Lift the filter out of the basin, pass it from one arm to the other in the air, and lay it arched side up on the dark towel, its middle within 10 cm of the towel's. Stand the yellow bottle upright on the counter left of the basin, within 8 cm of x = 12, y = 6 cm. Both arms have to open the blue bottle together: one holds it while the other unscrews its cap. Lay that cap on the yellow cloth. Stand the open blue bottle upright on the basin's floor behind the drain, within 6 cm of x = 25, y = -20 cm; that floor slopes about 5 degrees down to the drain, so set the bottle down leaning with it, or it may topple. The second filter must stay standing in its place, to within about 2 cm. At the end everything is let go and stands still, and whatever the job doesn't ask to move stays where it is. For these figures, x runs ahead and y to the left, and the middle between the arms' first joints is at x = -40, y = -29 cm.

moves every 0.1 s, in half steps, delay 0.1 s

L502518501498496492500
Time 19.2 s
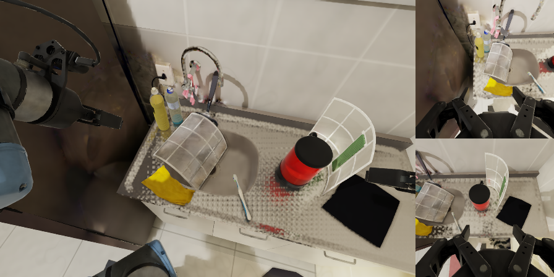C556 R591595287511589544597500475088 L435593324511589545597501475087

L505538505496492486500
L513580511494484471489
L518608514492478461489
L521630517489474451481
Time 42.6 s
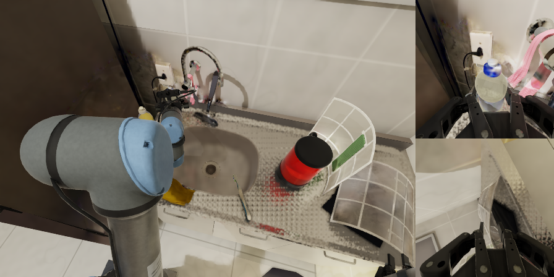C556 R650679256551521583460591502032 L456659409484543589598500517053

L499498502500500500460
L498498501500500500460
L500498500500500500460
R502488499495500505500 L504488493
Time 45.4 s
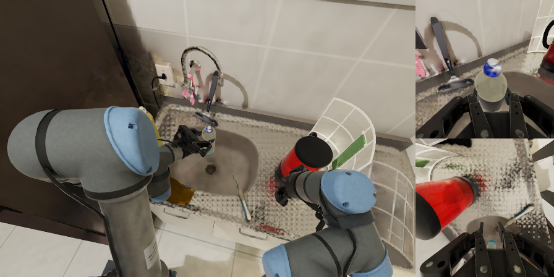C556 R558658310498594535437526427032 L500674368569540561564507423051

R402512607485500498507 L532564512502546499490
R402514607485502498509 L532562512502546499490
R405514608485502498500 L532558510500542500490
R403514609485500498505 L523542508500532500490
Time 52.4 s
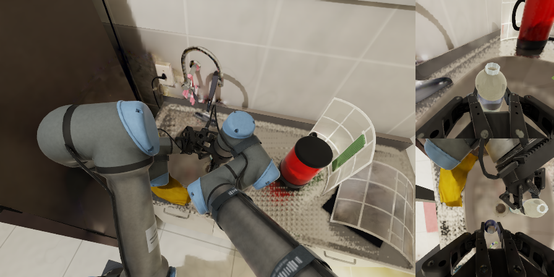C556 R503674329478597511534497594028 L506692369587539530529507405051

R463522408503488528490 L453438486500490500460
R448524429504490522490 L464420489500492500460
R440524439503490518490 L471410493
R425526460501492510490 L480406495500496500490
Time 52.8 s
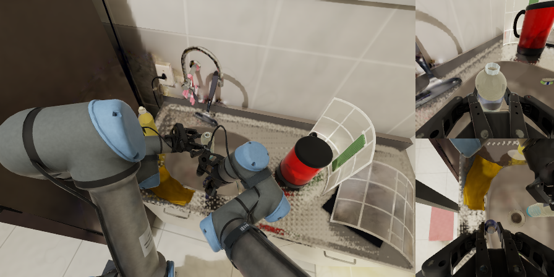C556 R496677314461591511527500596028 L498680367585539534534507406051

R419530470500492506490 L482410496
R416532481501494504490 L486436495
R420530486501494504490 L491456498502498499490
R436532492 L496482499
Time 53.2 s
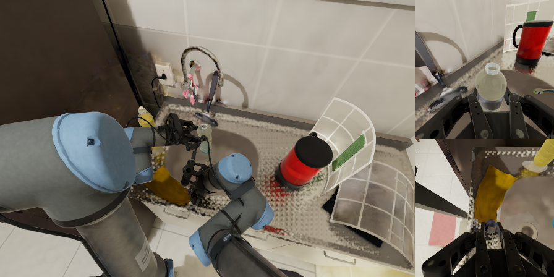C556 R481682308456589510523500597028 L495666366585539536536507407051

R449534497 L498490501
R466536503
R470536504
R477534506
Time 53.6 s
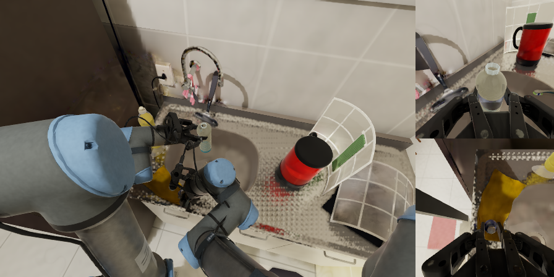C556 R472688308456589509521500598028 L495664366585539536536507407051

R478534504
R485526504
R488520501
R494508502
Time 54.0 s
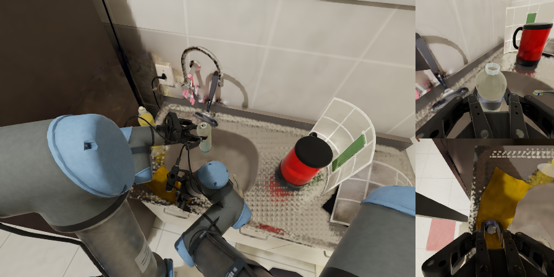C556 R469693309456589509521500598028 L494664366585539536536507407051

R498504501
hold
hold
R500502500500498500520 L506506500
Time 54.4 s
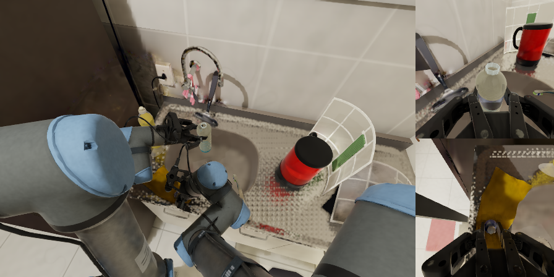C556 R468694309456589509521500598028 L494664366585539536536507407051

R500500500500498500520 L513510503500502500490
R500500500500500500520 L531522506498506501490
R502500499500500500513 L540526510499510502490
R510482499 L547534512499510502490
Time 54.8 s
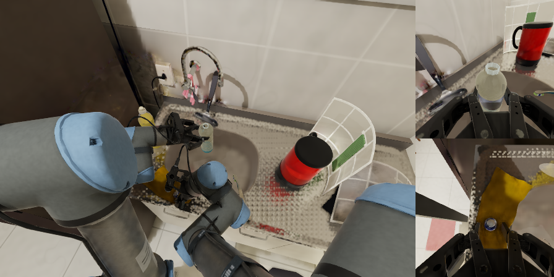C556 R468694309456589509521500598048 L498666367585539534535507406051

R517466495 L547534512501510502490
R547450481 L540544512500508500490
R570448467 L536550509500508500490
R594456450 L522566506
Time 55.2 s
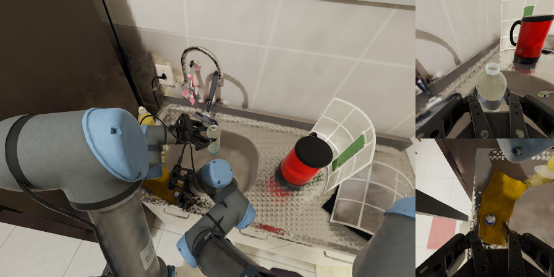C556 R473688307456589509521500598049 L505673369587540529529507405051

R599466444 L518574506
R580482452 L509580504
R553488467 L505578505
R523496486 L503562503
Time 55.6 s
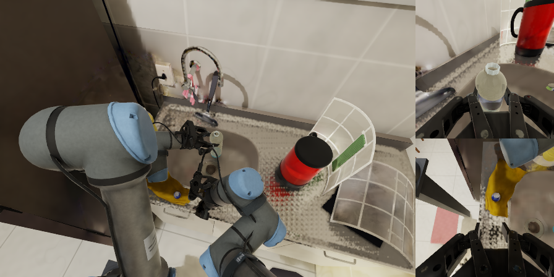C556 R489682298456589509521500598049 L508686370587540528528507404051

R511498495 L503546503
L502526501
L502518501
L500510500
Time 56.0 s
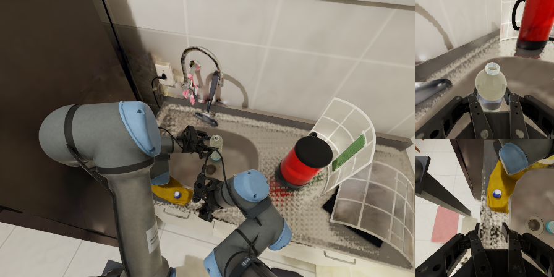C556 R491682297456589509521500598049 L508694370587540528528507404051

L500506500
L500504500
L500504500
L500504500
L500504500
L500504500
L500504500
L500504500498500501527
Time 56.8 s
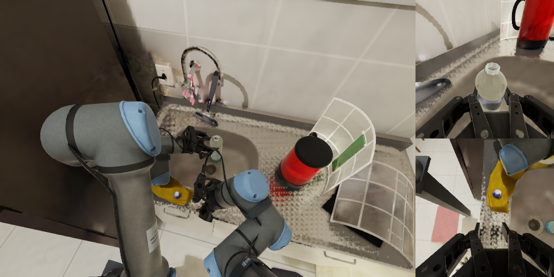C556 R491682297456589509521500598049 L508694370588539528527508404051

L500504500498500501527
L500504500498500501527
L500502500501500502520
L491496498501500502508
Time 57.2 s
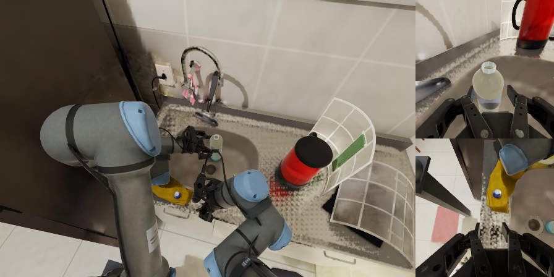C556 R491682297456589509521500598049 L508694370587540528527507404073

L482488494500498500500
L461472488500494500500
L448462483499490498500
L441446483500488500500
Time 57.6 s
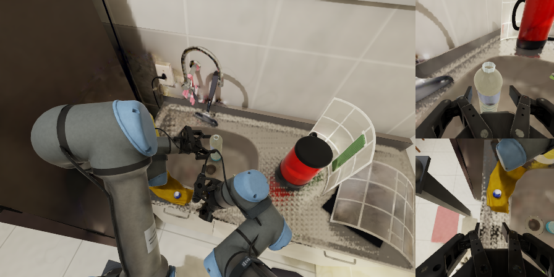C556 R491682297456589509521500598049 L504692369587540530529507405077

L444436484500488500500
L457436487500490500500
L468446490500494500500
L486470495
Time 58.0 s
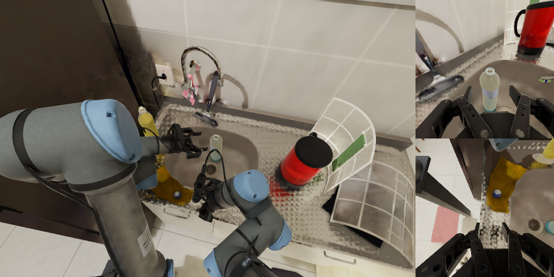C556 R491682297456589509521500598049 L495681366584540536536507407077

L495486497
hold
hold
hold
